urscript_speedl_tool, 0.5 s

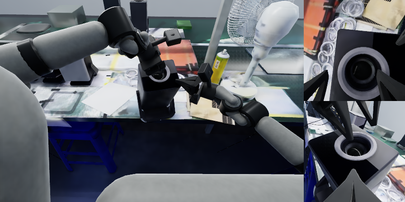R 97 342 435, -86 4 51, 47 -32 82, 0. L 22 294 477, 41 76 51, 30 41 -86, 67. Base. Camera 586, 0 72 70, 100 0 0

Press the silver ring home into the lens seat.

speedl(in_tool([0.000, 0.000, 0.000, 0.00, 0.00, 0.00]), a=5) # right
rq_move(255) # right
speedl(in_tool([0.000, 0.024, 0.000, 0.00, 0.01, -0.02]), a=5) # left
rq_move(62) # left
set_base([0.000, 0.000, 0.000])
